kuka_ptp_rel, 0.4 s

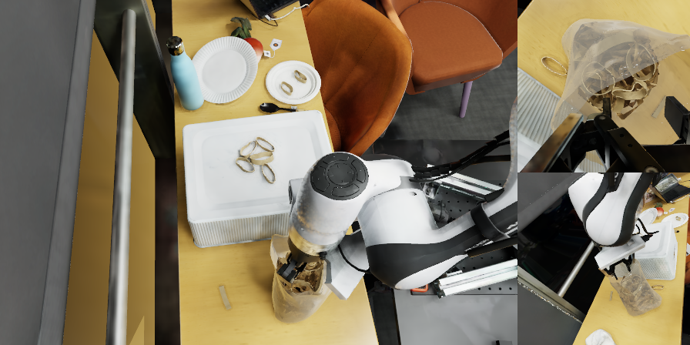R joints 12 14 2 -119 4 137 47, 583 155 221, 6 8 -99, 58 81 10, 56. Camera 656 355 1009, 2 -45 -89, -100 -4 0

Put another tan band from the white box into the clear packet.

PTP_REL {A1 -1.48, A2 -2.05, A3 -2.10, A4 2.78, A5 -0.01, A6 -5.82, A7 0.15}
GRIP(56.0)
